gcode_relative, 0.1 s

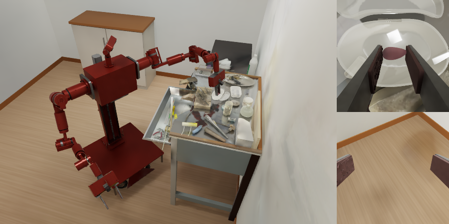R 611 -405 -232, 75 0 -66, 0 -100 1, 94. L 520 631 33, 22 2 -98, 14 -99 1, 28. Base. Head 47 37. Camera 1384 -649 1142, -56 50 -66, 66 75 0

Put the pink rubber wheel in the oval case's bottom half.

T2 G91 G1 X0.2 Y0.2 Z-2.9 A0.0 B0.1 C0.0 S5.2
